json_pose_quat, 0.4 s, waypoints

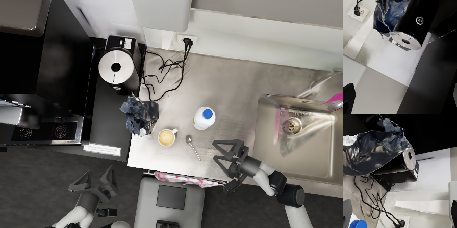R 392 -99 604, 29 89 -36, 45 21 87, 89. L 277 251 608, 79 -2 -62, -32 85 -43, 90. Camera 350 40 1465, 16 2 -99, 15 -99 0
{"right": {"position": [0.392, -0.099, 0.604], "rotation": [0.014, -0.278, -0.778, -0.564], "gripper": 0.089}, "left": {"position": [0.277, 0.251, 0.608], "rotation": [0.418, -0.245, 0.865, -0.130], "gripper": 0.090}}

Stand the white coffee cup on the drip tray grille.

{"right": {"position": [0.414, -0.089, 0.563], "rotation": [0.164, -0.417, -0.714, -0.538]}, "left": {"gripper": 0.089}}
